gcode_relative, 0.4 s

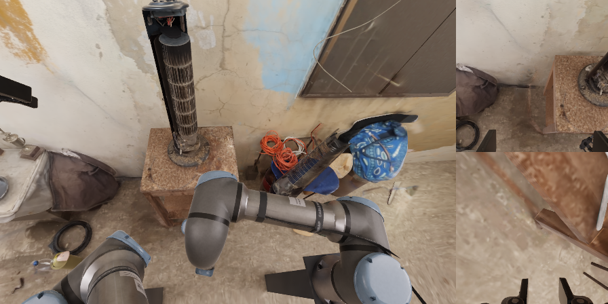R 314 -3 67, 18 -39 -90, 65 -64 40, 32. L 378 408 985, 48 -3 -88, -1 -100 3, 88. Camera 40 34 1303, 53 -12 -84, -10 -99 7

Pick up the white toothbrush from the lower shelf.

T1 G91 G1 X31.9 Y-1.8 Z-3.1 A-0.2 B2.9 C0.1 S32.0
